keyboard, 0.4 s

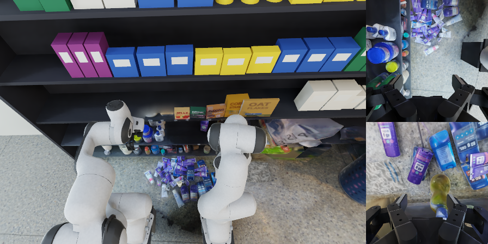R 279 1285 482, 25 93 27, -95 18 26, 68. L -275 931 497, 2 100 2, 4 2 -100, 85. Camera 1250, 0 83 56, 100 0 0

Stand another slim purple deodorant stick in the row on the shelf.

R> d41 f27 s26 k10 e2 j3
